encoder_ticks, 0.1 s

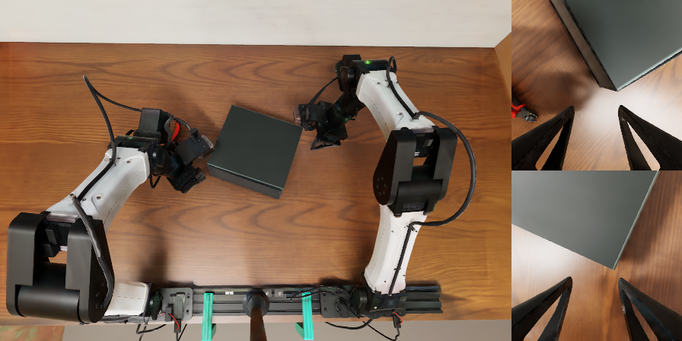R joints 3 132 108 -73 -24 -89, 413 -157 56, -15 39 -91, 99 8 -13, 59. L joints -6 96 56 -39 22 42, 316 157 55, 14 -38 -91, -79 -60 12, 57. Camera 64 27 790, 33 -4 -94, -2 -100 3
2086,3551,3275,1218,1780,1030,59,1974,3138,2681,1607,2299,2527,57

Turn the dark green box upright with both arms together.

2093,3560,3283,1216,1775,1027,59,1956,3140,2675,1625,2294,2500,58
